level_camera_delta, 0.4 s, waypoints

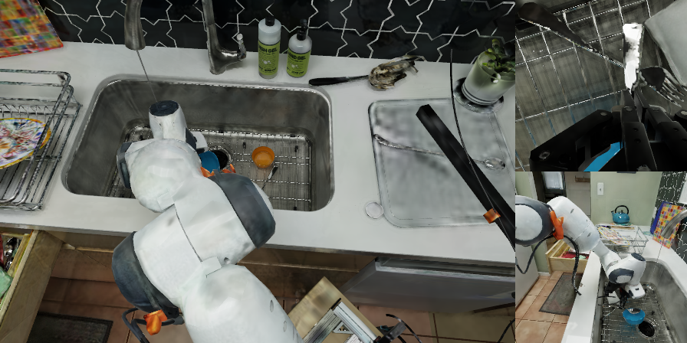R -237 949 469, -4 99 -10, -93 0 36, 7. Camera 1012, 0 88 48, 100 0 0

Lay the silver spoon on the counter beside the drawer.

R483337523498443500493
